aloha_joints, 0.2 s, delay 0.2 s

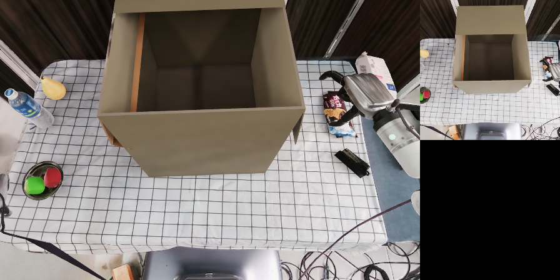R joints 49 -51 7 -78 -76 44 24, 553 -327 308, 23 57 -79, 90 19 40, 105, tips -18 63 141, -24 158 141, -27 81 82, -41 81 70, -57 80 61. L joints -48 -50 9 -111 5 63 53, 349 529 170, -12 27 -96, 93 37 -1, 61, tips -16 81 130, -6 132 149, 9 80 89, 27 80 84, 43 78 76. Camera 207 -32 882, 40 1 -92, -2 -100 -2
[-0.829, -0.879, 0.159, -1.940, 0.084, 1.105, 0.921, 0.59, -0.016, 0.081, 0.130, -0.006, 0.132, 0.149, 0.009, 0.080, 0.089, 0.027, 0.080, 0.084, 0.043, 0.078, 0.076, 0.860, -0.893, 0.127, -1.365, -1.325, 0.771, 0.411, 0.99, -0.018, 0.063, 0.141, -0.024, 0.158, 0.141, -0.027, 0.081, 0.082, -0.041, 0.081, 0.070, -0.057, 0.080, 0.061]

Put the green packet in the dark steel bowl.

[-0.780, -0.831, 0.156, -1.994, 0.160, 1.114, 0.867, 0.66, -0.016, 0.081, 0.130, -0.006, 0.131, 0.149, 0.009, 0.080, 0.089, 0.027, 0.080, 0.084, 0.043, 0.078, 0.076, 0.860, -0.893, 0.127, -1.365, -1.325, 0.771, 0.411, 1.00, -0.018, 0.063, 0.141, -0.024, 0.158, 0.141, -0.027, 0.081, 0.082, -0.041, 0.081, 0.070, -0.057, 0.080, 0.061]
